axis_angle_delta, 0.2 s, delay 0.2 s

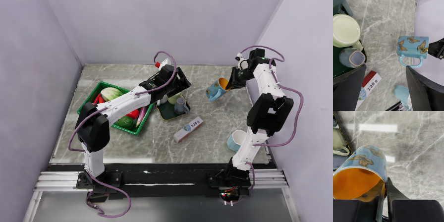R 448 -349 167, 43 32 -85, 4 -94 -33, 6. L 402 -90 223, 71 -47 -52, 1 -73 68, 77. Camera -124 9 863, 51 -2 -86, -1 -100 2

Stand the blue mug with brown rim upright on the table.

right position: -0.3 -4.9 -3.1; rotation: -0.91 0.36 -0.20 11.8; gripper: 0.0
left position: 0.6 -0.1 -6.0; rotation: 0.99 -0.10 0.00 20.9; gripper: 7.6
